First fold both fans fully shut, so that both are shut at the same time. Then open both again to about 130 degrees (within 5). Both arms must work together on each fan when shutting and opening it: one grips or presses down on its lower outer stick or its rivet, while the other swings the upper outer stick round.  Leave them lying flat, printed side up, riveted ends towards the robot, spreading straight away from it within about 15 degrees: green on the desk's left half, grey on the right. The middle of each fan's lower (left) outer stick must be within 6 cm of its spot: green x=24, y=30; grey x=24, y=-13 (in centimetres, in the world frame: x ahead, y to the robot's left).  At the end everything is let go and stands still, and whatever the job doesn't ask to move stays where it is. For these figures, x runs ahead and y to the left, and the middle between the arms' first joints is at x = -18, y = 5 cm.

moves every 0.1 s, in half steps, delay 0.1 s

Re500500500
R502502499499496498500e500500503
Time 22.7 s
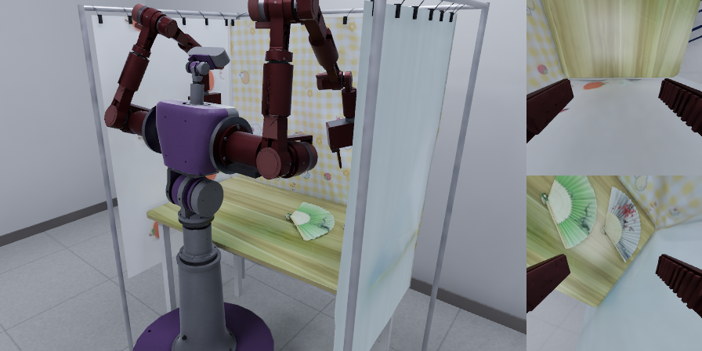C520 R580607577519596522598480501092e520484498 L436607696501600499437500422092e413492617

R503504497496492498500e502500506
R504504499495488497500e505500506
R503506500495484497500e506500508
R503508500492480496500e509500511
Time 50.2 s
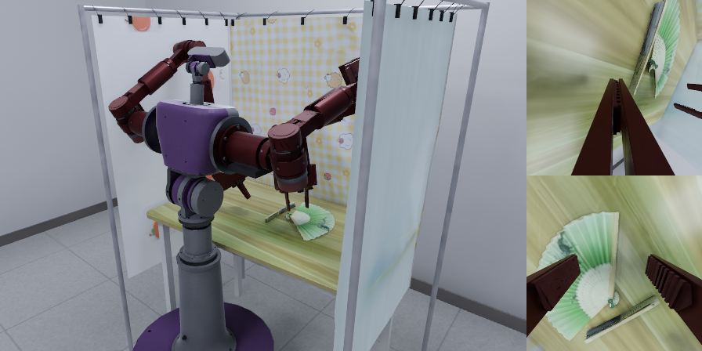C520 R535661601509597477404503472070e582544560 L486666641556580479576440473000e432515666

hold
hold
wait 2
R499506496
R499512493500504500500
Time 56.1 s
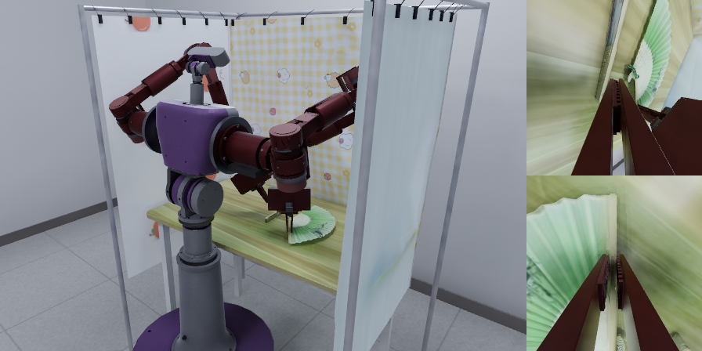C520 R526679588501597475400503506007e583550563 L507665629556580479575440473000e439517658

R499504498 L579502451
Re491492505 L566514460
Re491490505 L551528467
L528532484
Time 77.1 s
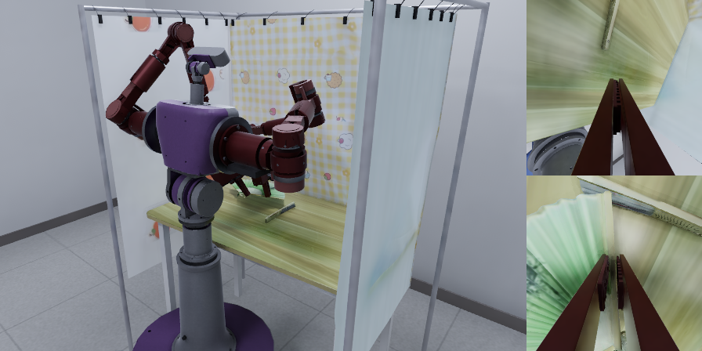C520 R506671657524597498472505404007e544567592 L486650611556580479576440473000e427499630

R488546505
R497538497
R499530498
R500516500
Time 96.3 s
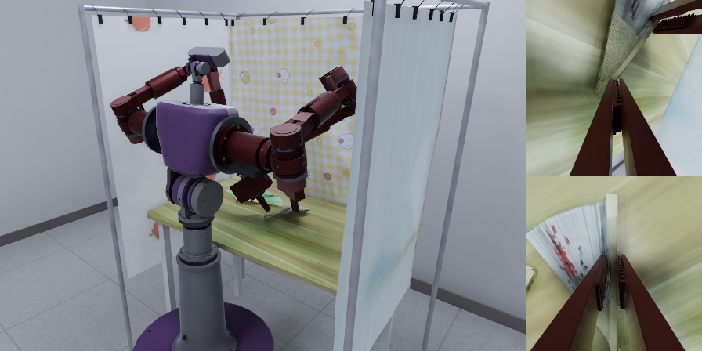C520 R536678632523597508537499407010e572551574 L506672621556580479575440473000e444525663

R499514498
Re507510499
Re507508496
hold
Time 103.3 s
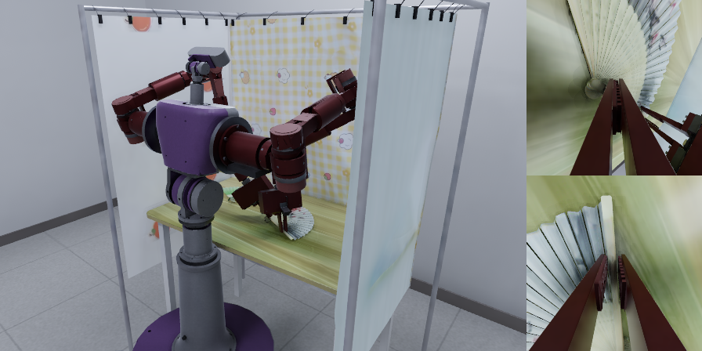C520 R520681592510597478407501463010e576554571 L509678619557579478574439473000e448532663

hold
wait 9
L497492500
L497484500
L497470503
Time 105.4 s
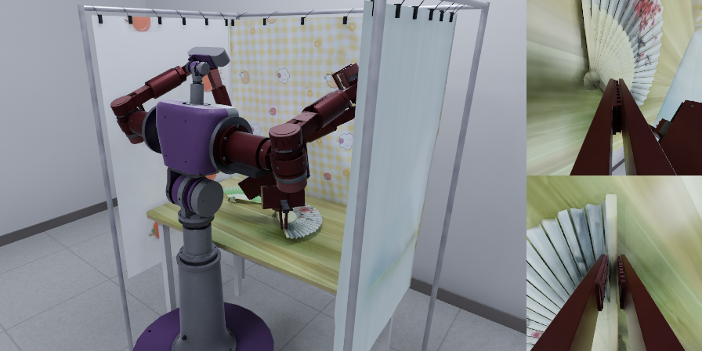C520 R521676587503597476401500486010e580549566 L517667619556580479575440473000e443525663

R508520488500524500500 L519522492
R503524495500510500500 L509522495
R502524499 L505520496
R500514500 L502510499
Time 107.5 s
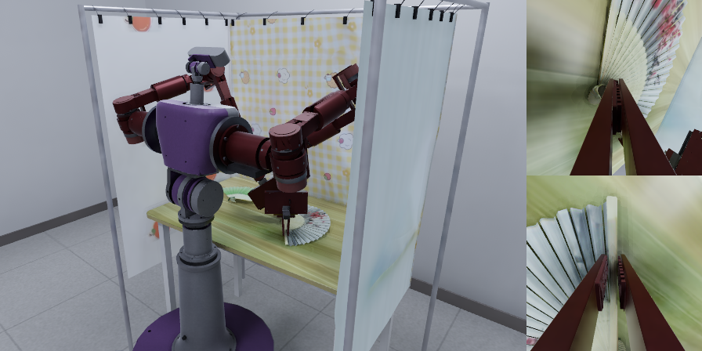C520 R522681584500597476400500501010e581549565 L525678618556580479575440474000e451536664

L500504500
hold
hold
hold
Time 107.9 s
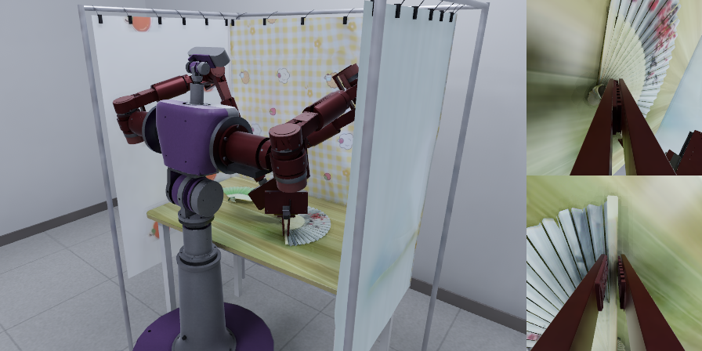C520 R522681584500597476400500501010e581549565 L526678618557579479575439474000e451536664

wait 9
R504500502500496500500
R508500501500494500500
R513502500500488500500
R516502500500484500500
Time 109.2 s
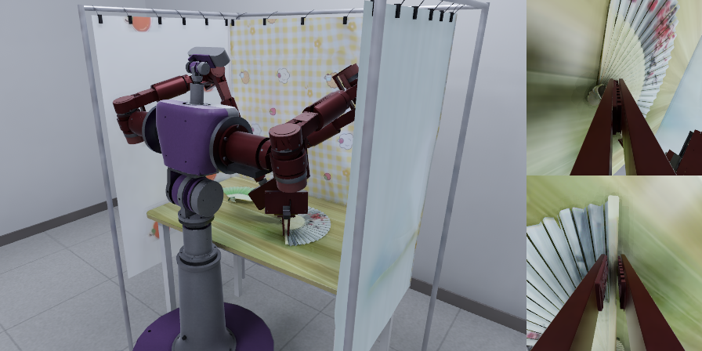C520 R522681584500597475400500499010e581549565 L526678618557579479575439474000e451536664

R521500503500480500500
R525500505500478500500
R522502505500480500500e494488500
R520502504500482500500e491486502
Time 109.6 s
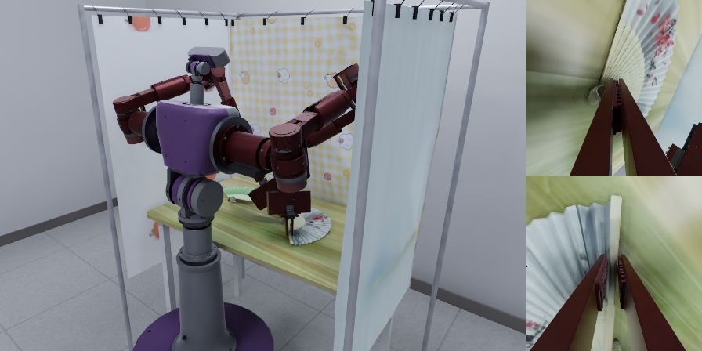C520 R526681584503597475401499487010e582549564 L526678618557579479575439474000e451537664

R517502504502488499500
R512502505502490499500
R507502505500494500500
R504502505
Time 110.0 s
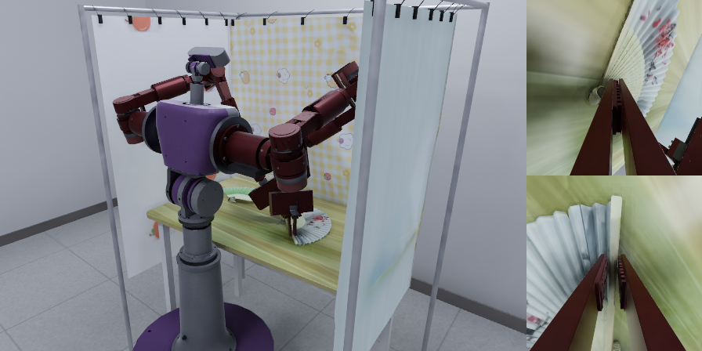C520 R529681585505597475403499478010e581547564 L526678618557579479575439474000e451537664

R503500503
hold
hold
R503502503
R503502503
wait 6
R501500502502502499500
R498498501502504499500
R496500501500510500500
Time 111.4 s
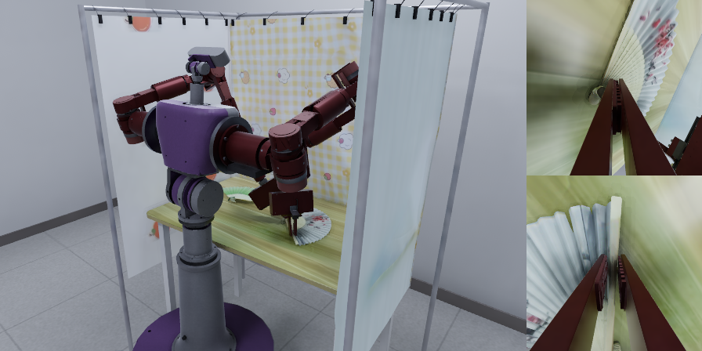C520 R529681585505597475403500478010e581547564 L526678618557579479575439474000e451537664

R494500500500514500500
R492500499500514500500
R486502499500514500500
R488500502503510500500e490490506
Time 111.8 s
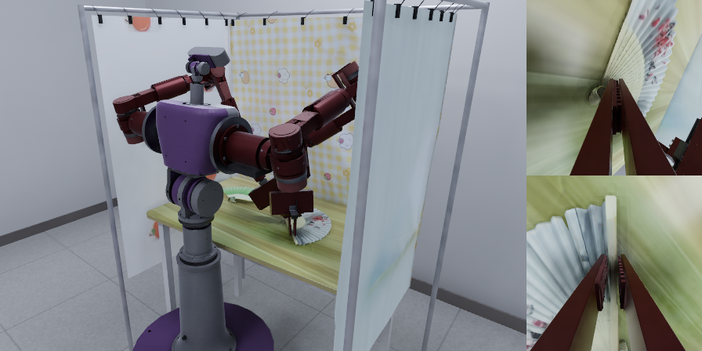C520 R528681585504597475401501487010e581546564 L526678618557579479575439474000e451537664

R490500501501508502500e488488505
R494500502
hold
hold
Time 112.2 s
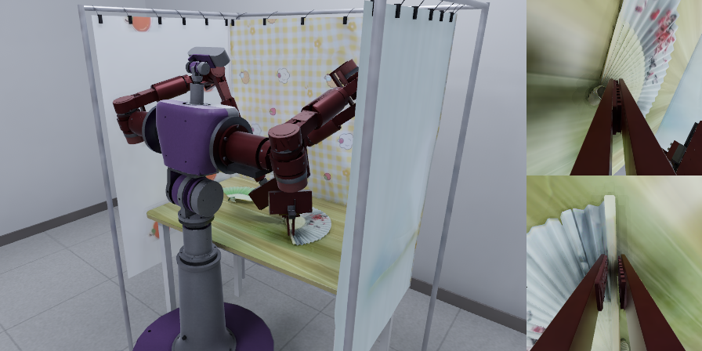C520 R527681585503597475400501492010e579545565 L526678618557579479575439474000e451537664

hold
hold
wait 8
L497492500
L497482500
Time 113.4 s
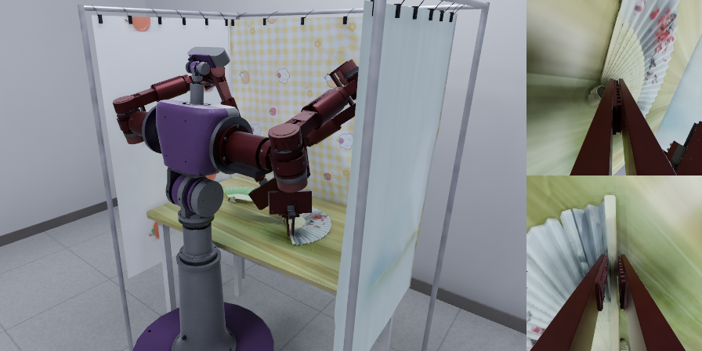C520 R527681585502597475400500493010e579545565 L526678618557579479575439474000e451536664

L492472499
L486464499
R500490500 L483458499
R500478500 L482456500
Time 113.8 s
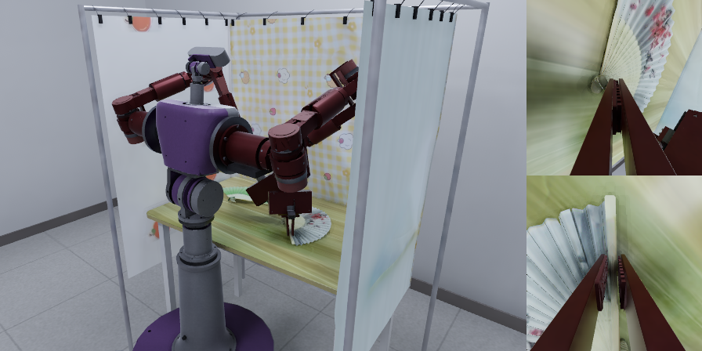C520 R526681585502597475400500493010e579545565 L523673618556580479576440473000e448531663

R500474500e491472492 L484464500
R501474502e489470493 L490474501
R503486500 L496486501
R501496502 L498496501
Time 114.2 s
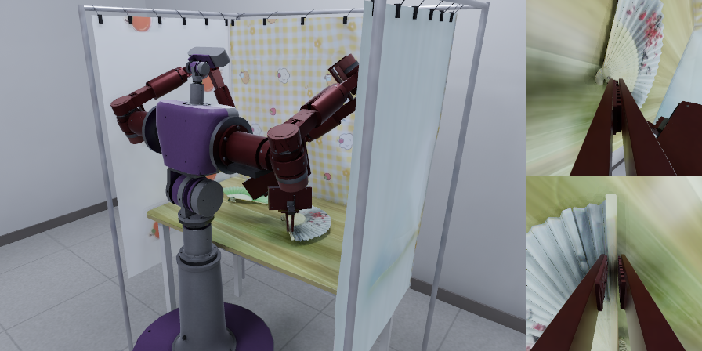C520 R526676585501597475400500493010e578541563 L520666618556580479575440473000e444525663

hold
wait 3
R500510500 L504508499
R500522500 L509516498
R498524501 L512520498
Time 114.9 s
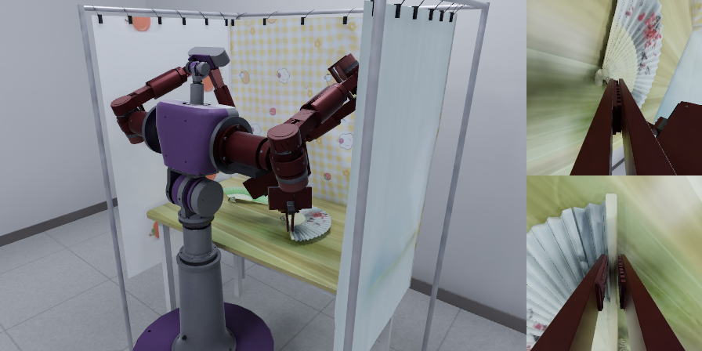C520 R526677585501597476400500492010e578541563 L520666618556580479575440473000e444525663

R500526500 L512524495
R500514500 L512522495
Re490494506 L509520495
Re491492505 L503510497
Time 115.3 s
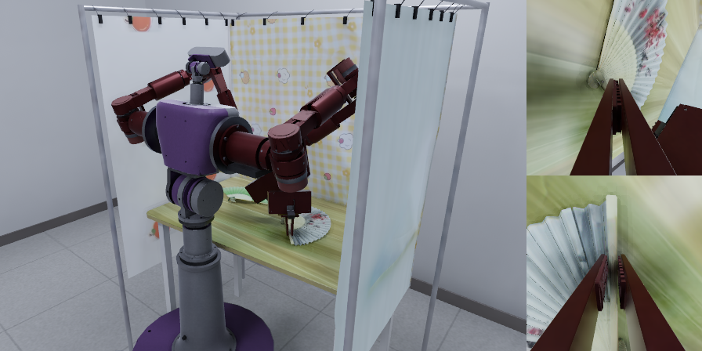C520 R526681585501597475400499492010e578543565 L523671617556580479576440473000e447529663

hold
hold
hold
L503512500
L507524499
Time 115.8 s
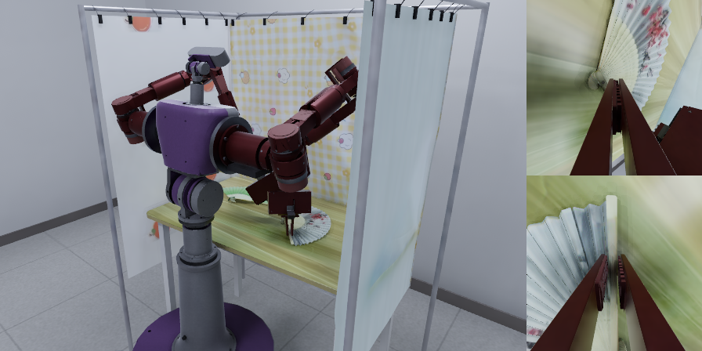C520 R526681585501597475400499492010e577542566 L523672617556580479576440473000e448531662

L504526499
L504522499
L502514499
L500508500
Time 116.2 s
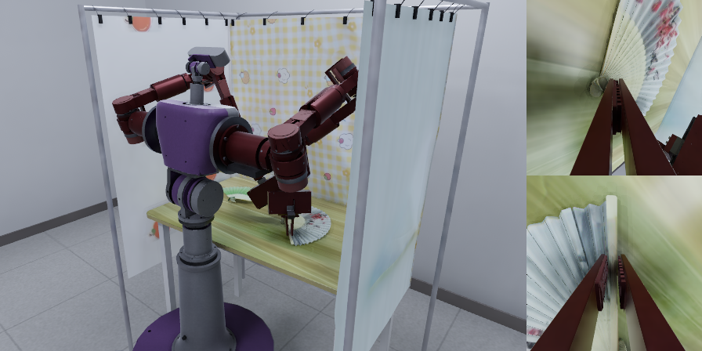C520 R526681585501597475400499492010e577542566 L524677617556580479576440473000e451534662

L500506500
L500508500
L500508500
L500506497
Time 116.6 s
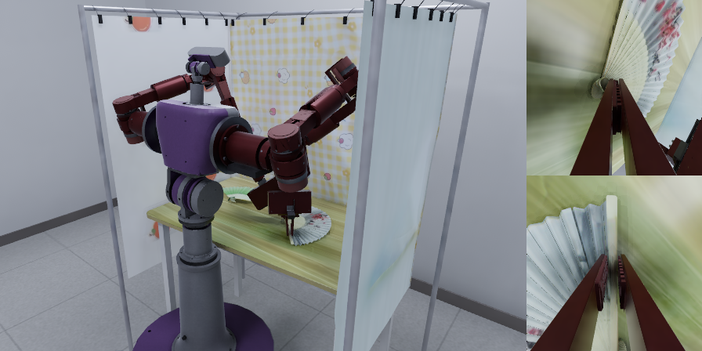C520 R526681585502597475400500493010e577542566 L525678617556580479575440473000e451536662

L499504498
hold
hold
hold
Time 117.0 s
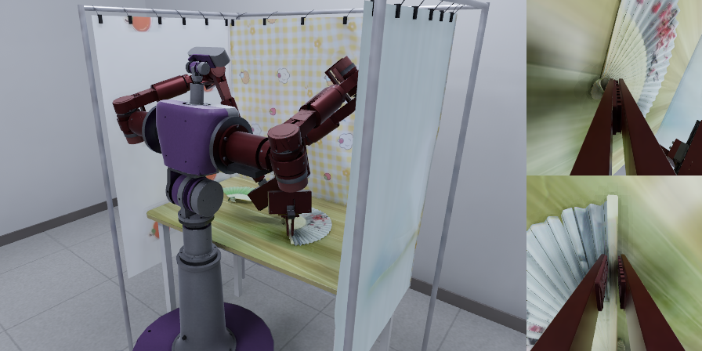C520 R526681585502597475400500493010e577542566 L525678617557579479575439473000e451536662

R503502500
R506502500
R508502501500496500500
R510502502500492500500
R510500502500492500500
R510500502500494500500
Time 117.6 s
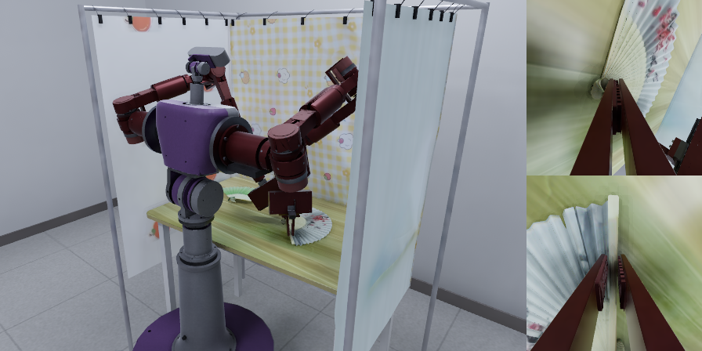C520 R527681585502597475400499491010e577542565 L525678617557579479575439473000e451536662

R506502500
R501502502e493492504
Re493492504
hold
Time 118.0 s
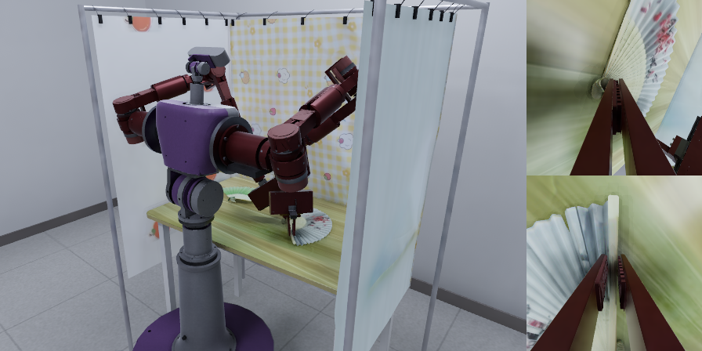C520 R528681585502597475401499488010e577542565 L526678617557579479575439473000e452536662

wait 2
R500500500
R497500500502502499500
R496500501502506499500
R496500501
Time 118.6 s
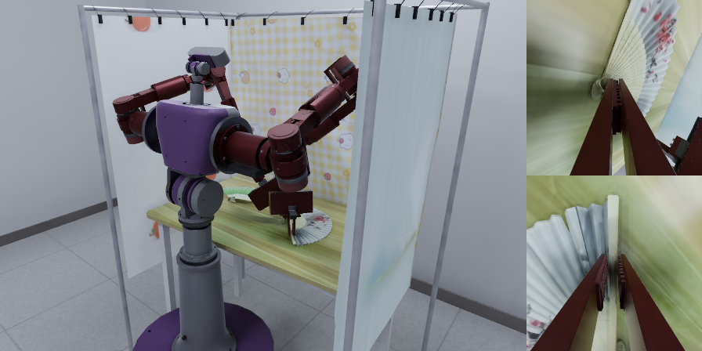C520 R528681585503597475401500489010e576541566 L526678617557579479575439473000e452536662

hold
hold
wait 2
R497500500500504500500
R494500500500506500500
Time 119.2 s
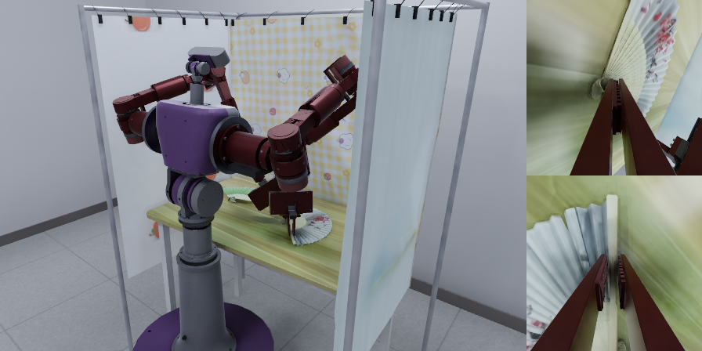C520 R527681585503597476400500490010e576541566 L526678617557579479575439473000e452536662

R494502500
hold
hold
hold
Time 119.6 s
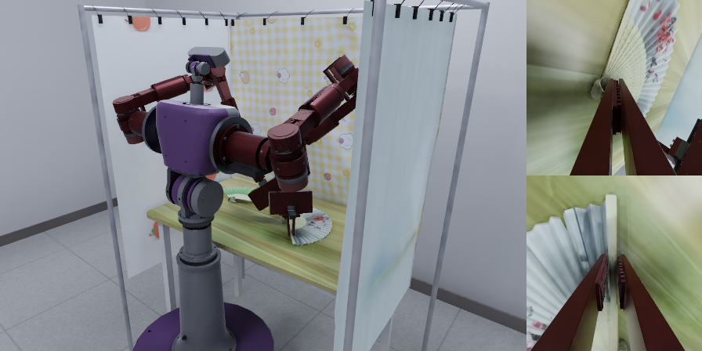C520 R527681585503597476400501492010e576541566 L526678617557579479575439473000e451536662

L497488500
L496474498
L469464485
L444460471
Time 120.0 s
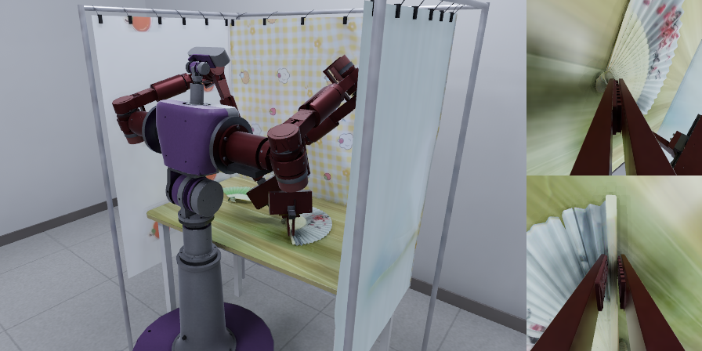C520 R527681585503597476400501493010e576541566 L523677616555581479576441473000e451534662

R500486500 L425452464
R500470500 L411446457
R534472506501480502500 L421450462
R566480510505458503500 L426456463
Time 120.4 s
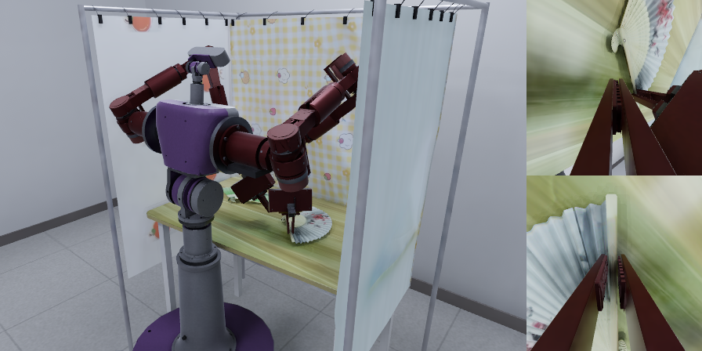C520 R527679585502597476400500493010e576539565 L508667608555580478576441473000e445520652

R586488511505450503500e522476461 L450468475
R597494512506444500500e522478461 L467478486
R597498512504442499500 L485488492e491494508
R597498512502442499500 L496498498e499504517
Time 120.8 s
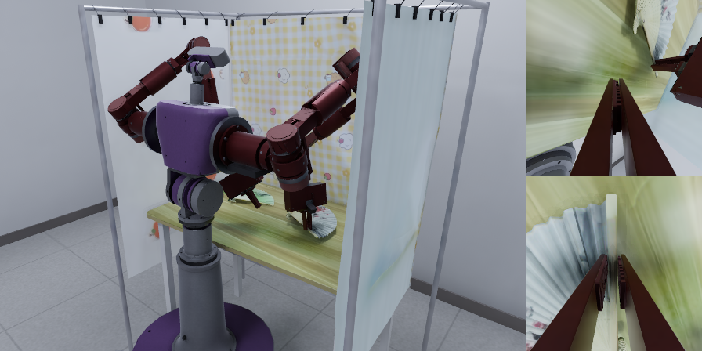C520 R546676587509598482413499450010e582535555 L496660603555581479576441472000e440512645

R597498512500442497500
R597498512500442497500
R596496511500442497500
R594496512499444496500e514488467
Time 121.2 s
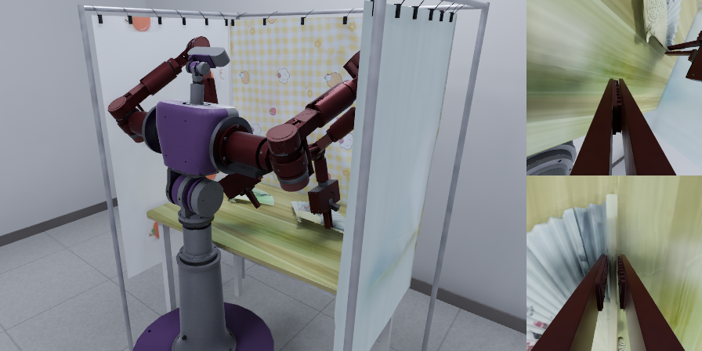C520 R567675590517598488445500416010e588535547 L496659603555580479576441472000e439512646

R577508511496456495500e507496486
R560518506496466495500 Le500506518
R531526503499482498500 Le500508521
R510528499
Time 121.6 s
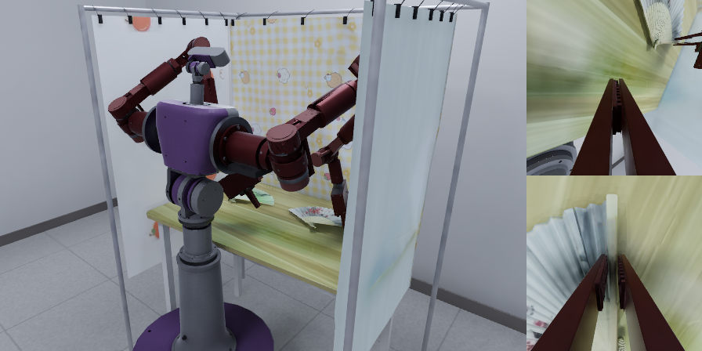C520 R582677592523597493474499404010e590534543 L496659603555581479576441472000e439512648

R500516500
R500504500
hold
hold
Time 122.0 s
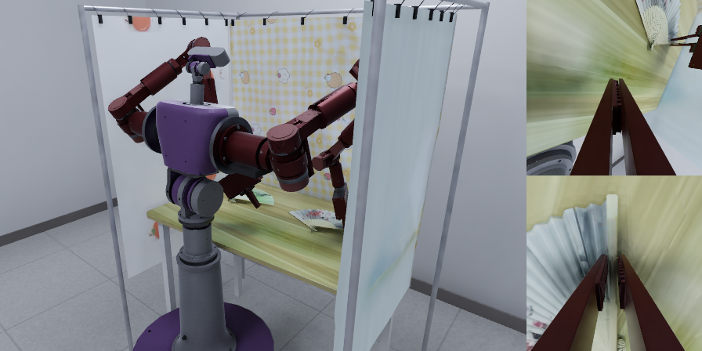C520 R583680592523597493474499403010e591536544 L496659603555581479576441473000e439512649

hold
hold
hold
R499500498500500500514 L502500499500500500515
